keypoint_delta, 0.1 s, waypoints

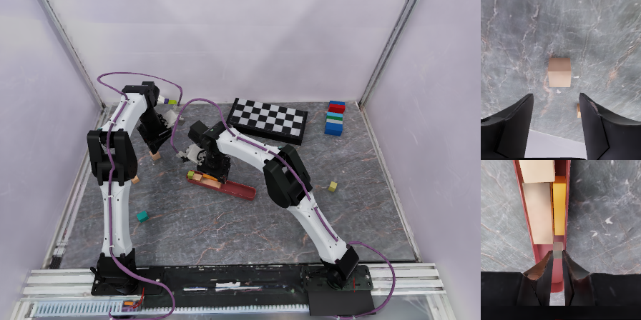R -64 869 521, -13 99 6, 33 -2 95, 11. L -326 842 648, 6 100 5, 58 1 -82, 53. Camera 906, 0 82 57, 100 0 0

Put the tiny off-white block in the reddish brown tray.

R495496502497498509493498498 L502519499498500503504501496
